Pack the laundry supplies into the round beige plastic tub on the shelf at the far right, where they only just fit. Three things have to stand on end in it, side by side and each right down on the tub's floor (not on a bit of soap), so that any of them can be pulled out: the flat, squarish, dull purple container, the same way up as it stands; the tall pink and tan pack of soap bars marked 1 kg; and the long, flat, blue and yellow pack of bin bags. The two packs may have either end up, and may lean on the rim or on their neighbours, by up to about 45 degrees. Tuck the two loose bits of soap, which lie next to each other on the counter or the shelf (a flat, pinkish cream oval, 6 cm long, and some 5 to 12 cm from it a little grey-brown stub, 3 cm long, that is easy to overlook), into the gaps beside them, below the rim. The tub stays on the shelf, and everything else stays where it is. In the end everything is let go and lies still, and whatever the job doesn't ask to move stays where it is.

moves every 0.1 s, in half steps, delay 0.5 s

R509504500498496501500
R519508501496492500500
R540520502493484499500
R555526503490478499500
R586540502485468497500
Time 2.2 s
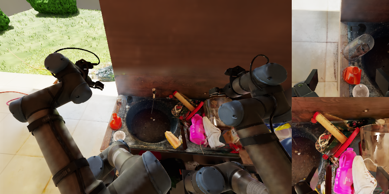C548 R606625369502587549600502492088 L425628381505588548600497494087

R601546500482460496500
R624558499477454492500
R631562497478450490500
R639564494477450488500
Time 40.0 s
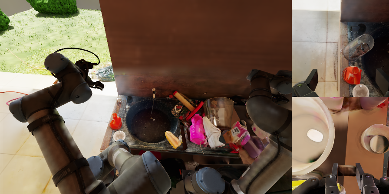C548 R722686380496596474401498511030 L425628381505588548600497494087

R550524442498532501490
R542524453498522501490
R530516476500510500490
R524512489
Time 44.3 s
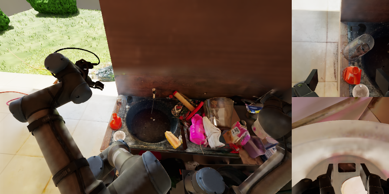C548 R742724355478594475424500565044 L425628381505588548600497494087

R496380498
R496392498
R497424499
R497446499
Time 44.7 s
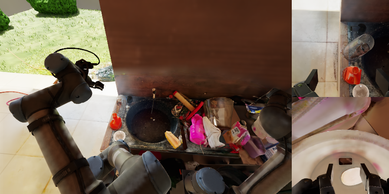C548 R743710356478594475424500565044 L425628381505588548600497494087

R499474498
R500486500
R500494500
R500496500
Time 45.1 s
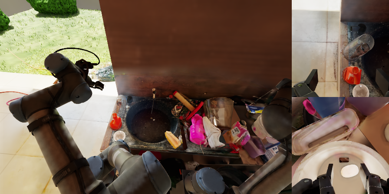C548 R743690356478594475424500565044 L425628381505588548600497494087

hold
hold
R492496498500496500524
R483496494500492500524
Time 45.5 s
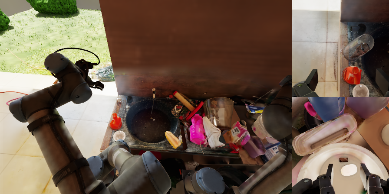C548 R743686356479594475424500565044 L425628381505588548600497494087

R463494487500484500524
R449494483502476499510
R431494475503464498500
R421496471503454498500
R410496464503444498500
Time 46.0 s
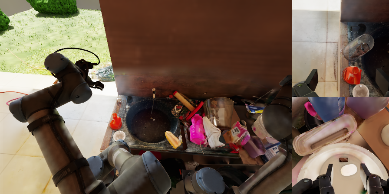C548 R742685355479595475423500564051 L425628381505588548600497494087

R405496462503438498500
R401496460504438500500
R403496459504442500500
R413502460504450500500
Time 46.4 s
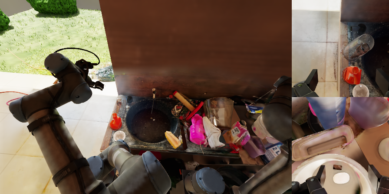C548 R732684352484595473413499550068 L425628381505588548600497494087

R423510461503456498500
R437516467502468499500
R445518469500478500500
R464524477501488502500
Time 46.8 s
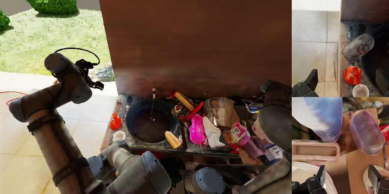C548 R715684345495596472401499515068 L425628381505588548600497494087

R476530482500492500500
R492528491
R496522493
R501510497
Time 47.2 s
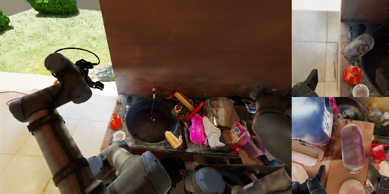C548 R701686337502596473401499489068 L425628381505588548600497494087

R501508497
hold
hold
hold
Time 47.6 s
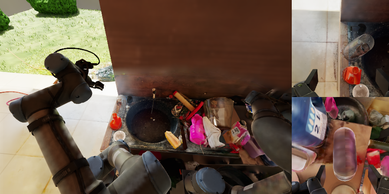C548 R698690335503596473401499485068 L425628381505588548600497494087

hold
R501506497
R500510496
R501524493
R501534490
R502550487
R503554485
R501554486
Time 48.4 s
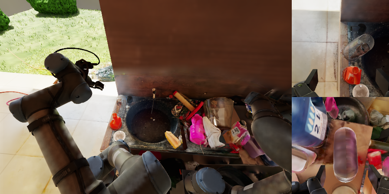C548 R698692335503596473401499485068 L425628381505588548600497494087

R501546486
R500536491
R501526493
R500516496
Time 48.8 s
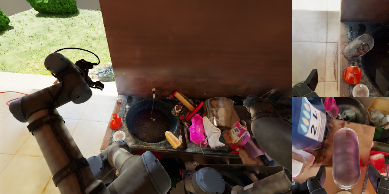C548 R698698333503596473401499485068 L425628381505588548600497494087

R500510496
R501506497
hold
hold
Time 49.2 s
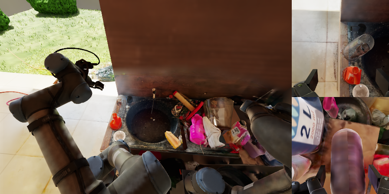C548 R698706331503596473401499485068 L425628381505588548600497494087

hold
hold
R500500500501500502460
R500500500501500502460
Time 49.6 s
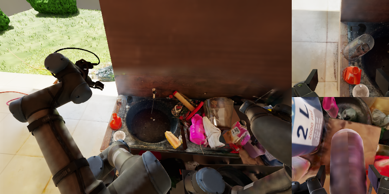C548 R698707330503596473401499485068 L425628381505588548600497494087

R498500501501500502460
R499500503500500500460
R499500503500500500460
R498500501500500500460
hold
